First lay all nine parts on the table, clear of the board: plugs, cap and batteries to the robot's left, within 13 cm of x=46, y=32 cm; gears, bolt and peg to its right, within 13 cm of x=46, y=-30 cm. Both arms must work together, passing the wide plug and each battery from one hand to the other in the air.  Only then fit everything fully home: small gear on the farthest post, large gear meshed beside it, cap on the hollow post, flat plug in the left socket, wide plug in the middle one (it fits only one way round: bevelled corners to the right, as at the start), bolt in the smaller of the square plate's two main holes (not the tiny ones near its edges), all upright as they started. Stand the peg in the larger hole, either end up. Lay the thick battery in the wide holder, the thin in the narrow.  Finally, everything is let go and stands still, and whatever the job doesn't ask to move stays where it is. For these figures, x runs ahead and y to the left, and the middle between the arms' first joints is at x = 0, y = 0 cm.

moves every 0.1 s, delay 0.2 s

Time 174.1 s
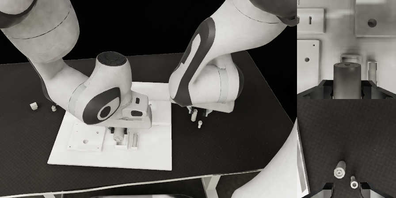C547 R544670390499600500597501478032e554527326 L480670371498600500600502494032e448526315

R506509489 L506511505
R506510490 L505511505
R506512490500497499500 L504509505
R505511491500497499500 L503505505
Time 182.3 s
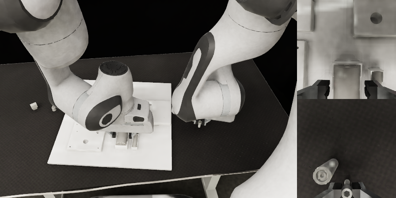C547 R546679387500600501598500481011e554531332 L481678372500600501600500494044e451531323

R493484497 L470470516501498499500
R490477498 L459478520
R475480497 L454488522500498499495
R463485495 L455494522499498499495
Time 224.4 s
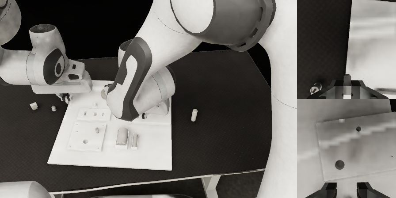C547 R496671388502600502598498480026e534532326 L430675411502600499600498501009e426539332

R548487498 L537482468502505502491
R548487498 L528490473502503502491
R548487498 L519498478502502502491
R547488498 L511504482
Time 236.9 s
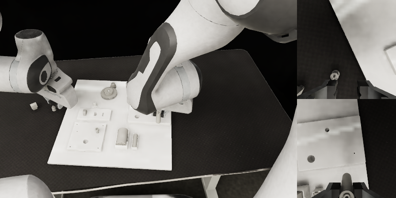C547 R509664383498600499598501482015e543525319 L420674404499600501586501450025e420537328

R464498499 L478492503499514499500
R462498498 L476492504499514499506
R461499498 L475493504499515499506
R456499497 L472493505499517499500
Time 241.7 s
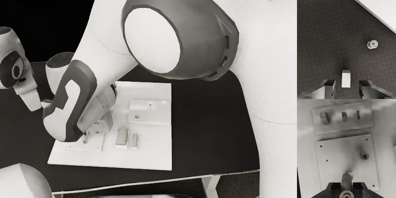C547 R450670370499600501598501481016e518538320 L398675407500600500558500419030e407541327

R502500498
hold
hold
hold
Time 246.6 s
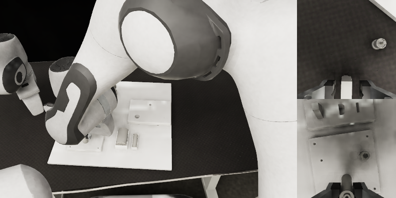C547 R451674369500600499598500481016e517540322 L398680408501600500558499418030e406545330

L500498499
L500498499
L500498499
L500498499
L500498499
L500498499
L500498499
R500498500500500500514 L500498499500500500470
R500497500500500500513 L500498499500500500470
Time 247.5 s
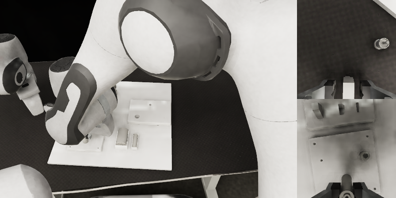C547 R451674369500600499598500481016e517540322 L398681408500600500557500418030e406545331

R500495500500500500513 L500498499500500500485
R500493500 L500498499500500500489
R501478500 L500498499500500500489
R501464500 L500498499500500500489
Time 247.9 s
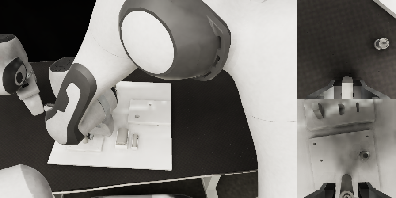C547 R451674369500600499598500481029e517540322 L398681408500600500557500418012e406545331

R518452503500496500500 L501485498
R536444505499493499500 L503473498
R552453506499491499500 L511470496500496500490
R561464504499491499500 L520472492499492499490
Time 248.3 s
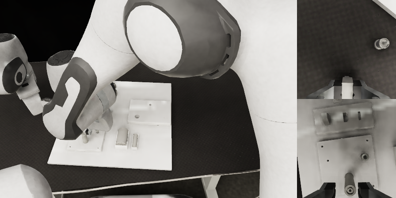C547 R451666371499600500599501484029e521536320 L398679409500600501557501418012e407544330

R563475501498491499500 L528478487498489499490
R548485496498493499500 L525486486498491498490
R545487495498493499500 L530491486498489498490
R543487496499493500500 L533493487498486497490
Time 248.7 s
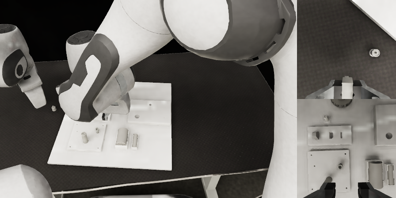C547 R467658376499600500600501494029e530529317 L402672409498600502563503423012e410540327

R547485498499492500500 L537494487498484497490
R540486498500494500500 L531495488498487498490
R542485499500493501505 L531494488499487498490
R544485499500492501505 L531494488499486498490
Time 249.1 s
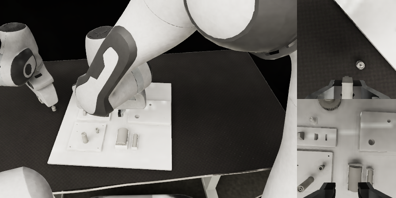C547 R477657378500600499600500501029e535526316 L410671408499600501571502430012e414537327

R549484500500491501505 L533494487499484499490
R541486499500494501500 L526495489500487499490
R543486499500494501500 L528494489500487499490
R544486499501493500500 L529494488500486498490
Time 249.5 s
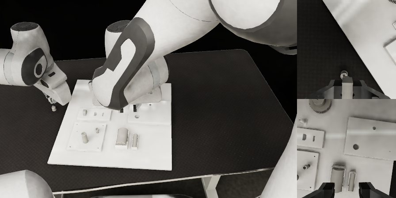C547 R488654380500600499600500509031e540524314 L419670406499600500580501440012e418536326

R549485500501492500500 L532494487500484498490
R541487499501494500500 L526495488500487499490
R542486499500493500506 L527495488500487499490
R544486499500492501506 L528494489500486499490
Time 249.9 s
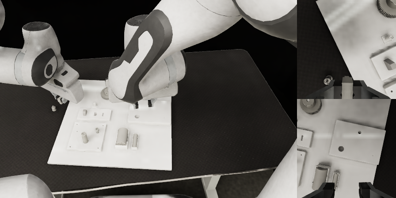C547 R500652383500600499599500517031e545521312 L428669405499600500587501451012e423534326

R548486500500491501500 L532494488500484498490
R540487498500494500500 L526495489499487498490
R542487497500494500500 L527495489499487499490
R542487497500493500500 L527495489499485499490
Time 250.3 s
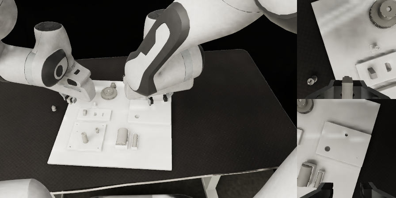C547 R511650386500600500597500525035e549520309 L436668404499600501593501463012e427533326

R547486498499491500500 L531495488499483499490
R539487496499494500500 L525495488499487499490
R539487496499494500505 L526498488499486499490
R536488495499494500505 L523500488499486499490
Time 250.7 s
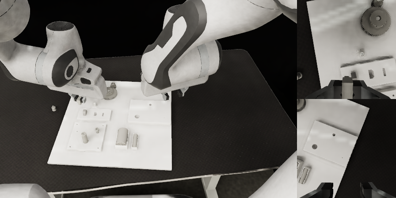C547 R523647389500600501594500533035e553518307 L445667402499600501597501476012e432532325

R535488494499494500500 L522502489499485498490
R529490493498495500500 L518502490500488498490
R519491491498497500500 L513507492500492498490
R510493489 L508511493500495499490
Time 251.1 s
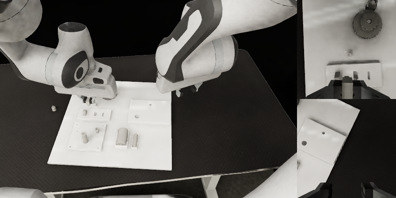C547 R534645391500600502592500539038e556518306 L453667401499600500599501490012e436531325

R504494488 L505515493499497499490
R503495488 L504517494
R503495488 L505518496
R503495488 L504517497
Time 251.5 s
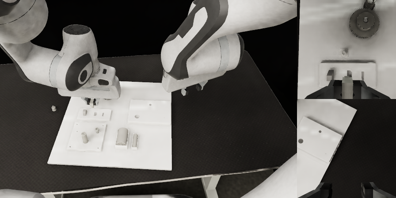C547 R536645391500600501591500541038e557517305 L454668400498600501600502493012e437532325

R503494490 L503518498
R502495493 L503518499
R502497496 L502519499
L502517500
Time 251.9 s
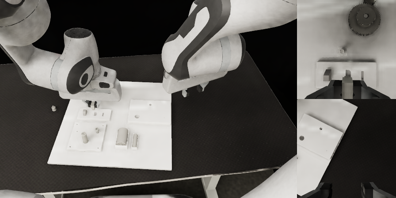C547 R536644389500600500591500541038e557517303 L455671399499600501600501493012e438533326

L502514500
R499502502 L502512501
R498502502 L503510501
R498502502 L503510501
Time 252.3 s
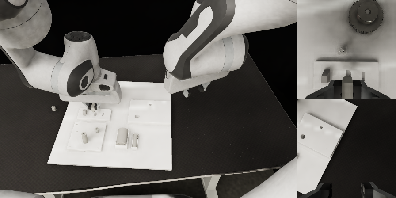C547 R537643388500600500591500541038e558516301 L455673398499600500600501493012e438534328

R499502502 L503510501
R499502502 L502509502
R500502502 L501507502
R500502502 L501504503
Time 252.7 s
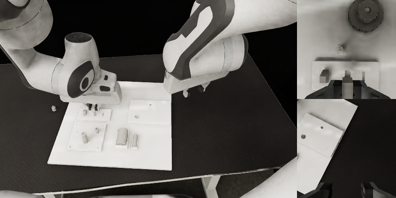C547 R537643388500600500591500541038e558516301 L455674398499600500600501493012e438534328

R500502502 L501501503
R499502502 L501499502
R499502502 L501498500
R499502502 L500498499
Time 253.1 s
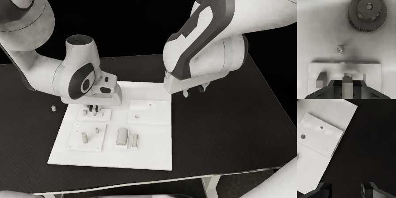C547 R537643388500600500591500541038e558516301 L455676399499600500600501494012e438536330

R499501503 L500498498
R499500503 L499498498
R499500503 L499498498
R499499502 L499498498
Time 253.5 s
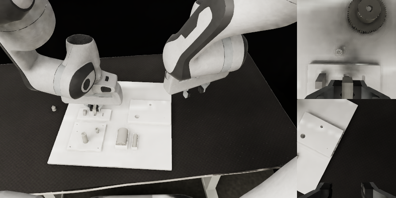C547 R537644388500600499591500541038e558516302 L456676399500600500600500495012e438536330

R500500501 L499498498
L499498498
L499498498
L499498498
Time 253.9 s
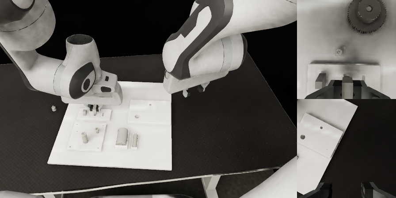C547 R537644388500600500591500541038e558517302 L456676399500600500600500494012e438536330

L499500499
L499502499
L499503499
L499504499
L499504499
L500504499
L500505499
L500505499
L500505499
L500505499
L500504500
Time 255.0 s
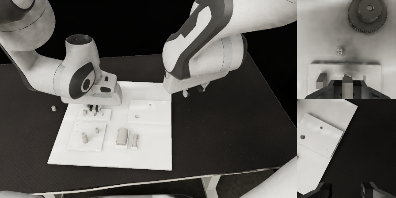C547 R537644388500600500591500541038e558517302 L455676399500600500600500494012e438536330

L500503501
L501502502
L501501502
hold
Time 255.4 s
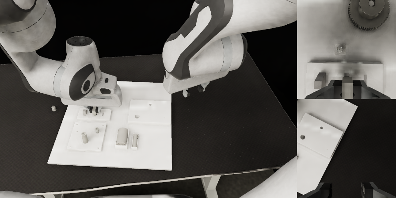C547 R537644389500600500591500541038e558517302 L455677398500600499600500494012e438536331

hold
hold
L499501501
hold
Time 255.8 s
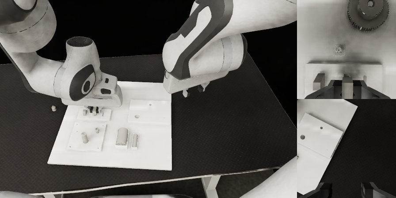C547 R537644389500600500591500541038e558517302 L455677399500600500600500494012e438537331

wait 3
L500501501
hold
hold
L500502501
L500503501
L500504501
L500505501
L500506501
L500507500
L500506500
L500503500
hold
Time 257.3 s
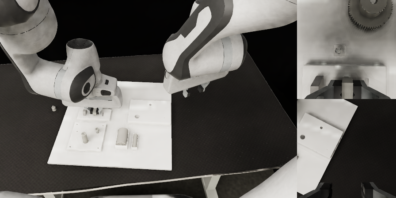C547 R537644388500600500591500541038e558517302 L455679399500600500600500494012e439538332

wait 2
L500498500501500500514
L500497500501500500513
L500495500501500500513
L500493499
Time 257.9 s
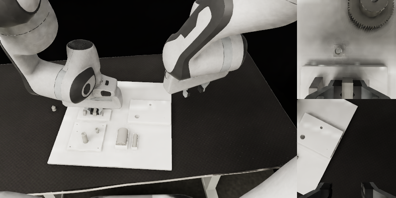C547 R537644388500600500591500541038e558517302 L455680399500600500600500493019e439538332

L500478499
L499463499
L486458501
L472456501
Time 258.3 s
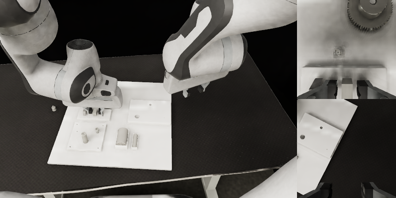C547 R537644388500600500591500541038e558517302 L456679400500600501600500493024e438538332

L465462499
L458477497497498499500
L457490496497498498500
L457499496497498498500
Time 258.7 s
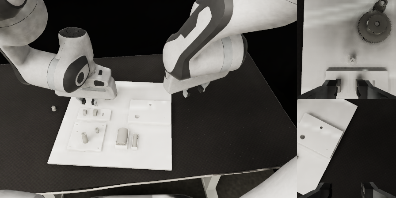C547 R537644388500600500591500541038e558517302 L449671403498600503600502493024e436534328

L468501496497499497500
L467505499497499497507
L467508502498499497507
L466509504498499497505
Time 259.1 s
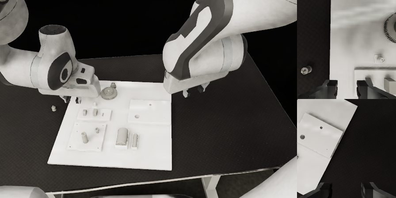C547 R537644388500600500591500541038e558517302 L436670404498600502600503493025e431534327

L468509506498498497500
L478506504498498497500
L483505504499498497500
L486503503499499498500
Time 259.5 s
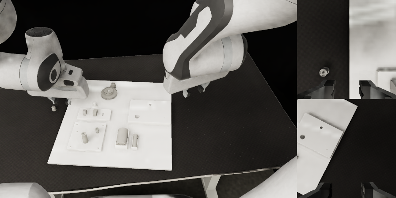C547 R537644388500600500591500541038e558517302 L426673405498600501600502493030e427535329

L487502503
L487501503
L488501502499499497500
L488501501499499497500
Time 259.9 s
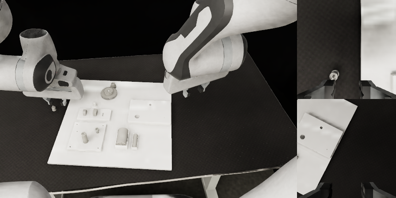C547 R537644388500600500591500541038e558517302 L421675406497600501600503493030e425537330

L489501501499498497500
L490501501499498497500
L492500501499498497500
L495499501499499497500
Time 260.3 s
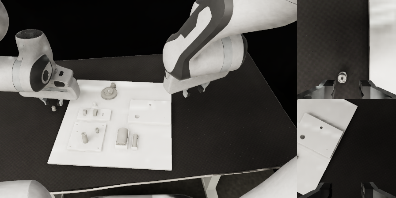C547 R537644388500600500591500541038e558517302 L418676406497600501600503493030e424538331

L497498500499499497500
L498498500499499497500
L499497499499498497500
L499497499499498497500
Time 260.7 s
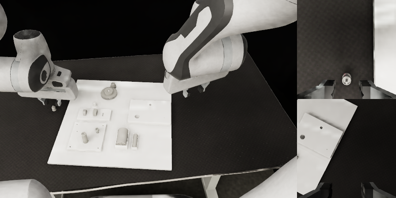C547 R537644388500600500591500541038e558517302 L416676407497600501600503493030e423539331

L500497499
L501497499
L502497499
L502498499
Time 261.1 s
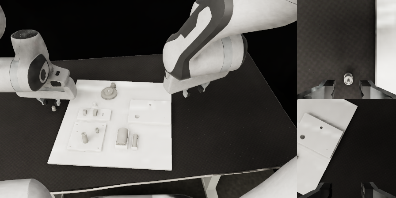C547 R537644388500600500591500541038e558517302 L415676407499600501600501494030e422539331

L502498499
L501498499
hold
L499498499
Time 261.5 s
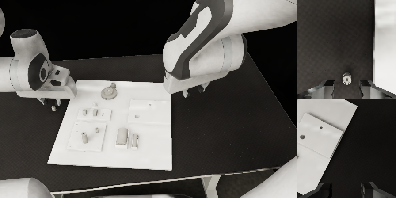C547 R537644388500600500591500541038e558517302 L416676407500600500600500494030e422539331

L499498499
L499498499
L499498499
L499503499
L499507499
L499510499
L499511499
L499514499
L499517499
L499517500
L499517501
L498515502
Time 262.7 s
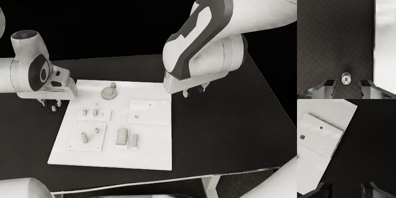C547 R537644388500600500591500541038e558517302 L416677406501600499600499494030e422539331

L498514504
L498513505
L498512505
L498511505
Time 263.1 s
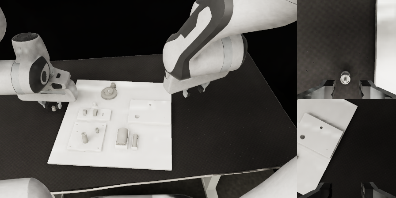C547 R537644388500600500591500541038e558517302 L417679405501600498600499494030e421540332

L498510505
L498510505
L498510505
L498510504
L499508503
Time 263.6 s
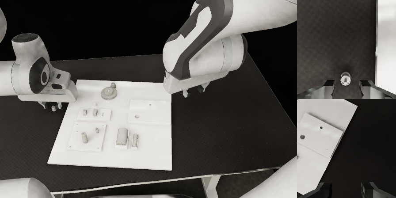C547 R537644388500600500591500541038e558517302 L416680406501600499600499495030e421541333

L500504503
L501500502
L501497501
L500497500
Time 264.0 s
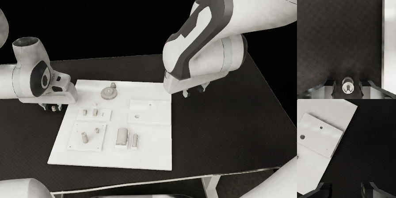C547 R537644388500600500591500541038e558517302 L416682406501600500600499495030e421543334

L499497498
L499497498
L499497498
L500497498
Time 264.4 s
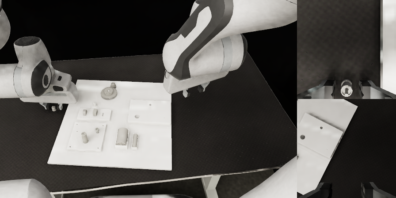C547 R537644388500600500591500541038e558517302 L416682407500600500600500494030e421543335

L500497498
L500497498
L500497498
L500497498500500500469
L500497498500500500469
